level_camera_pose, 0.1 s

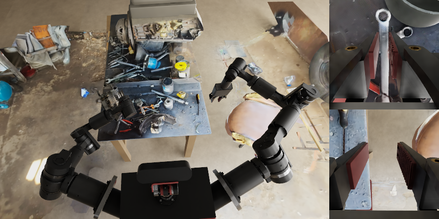R 312 1141 728, 0 98 21, 100 -1 7, 39. L -345 1200 632, -32 93 19, 55 2 84, 12. Camera 1271, -2 87 50, 100 2 0
R578785432500598521600499507039 L414800408468593519555502584012

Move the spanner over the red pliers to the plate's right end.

R578785432500598521600499507040 L424789406473594521568503574000
